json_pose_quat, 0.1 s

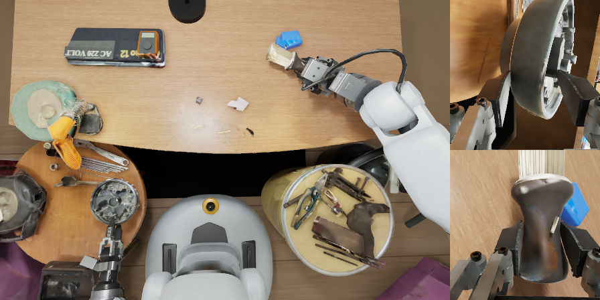R 597 -282 230, 61 32 -72, 78 -40 48, 37. L 124 300 106, 88 8 -47, 47 4 88, 47. Camera 306 -21 871, 7 -5 -100, -1 -100 5
{"right": {"position": [0.597, -0.282, 0.230], "rotation": [0.054, 0.750, 0.547, 0.369], "gripper": 0.037}, "left": {"position": [0.124, 0.300, 0.106], "rotation": [0.347, 0.579, 0.631, 0.382], "gripper": 0.047}}

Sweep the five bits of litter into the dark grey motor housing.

{"right": {"position": [0.610, -0.231, 0.232], "rotation": [0.091, 0.672, 0.628, 0.382], "gripper": 0.000}, "left": {"position": [0.139, 0.273, 0.106], "rotation": [0.375, 0.620, 0.591, 0.354], "gripper": 0.003}}
